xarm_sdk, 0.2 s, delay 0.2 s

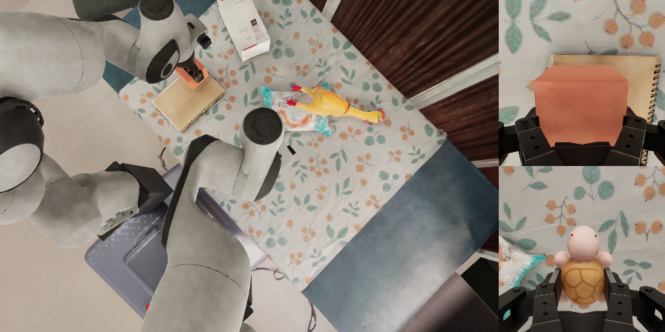R 419 29 148, 0 0 -100, -100 2 0, 38. L 440 363 82, -1 -1 -100, 2 -100 1, 62. Camera 332 -28 974, 4 5 -100, 73 -69 0
right.set_servo_cartesian([419.2, 29.5, 147.6, 180.0, -0.2, -91.2])
right.set_gripper_position(384)
left.set_servo_cartesian([440.3, 362.6, 82.0, 179.7, 0.6, 1.2])
left.set_gripper_position(621)

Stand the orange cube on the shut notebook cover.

right.set_servo_cartesian([418.9, 29.2, 147.2, 180.0, -0.1, -91.2])
right.set_gripper_position(2)
left.set_servo_cartesian([385.1, 328.9, 71.4, 179.9, 0.0, 0.2])
left.set_gripper_position(222)
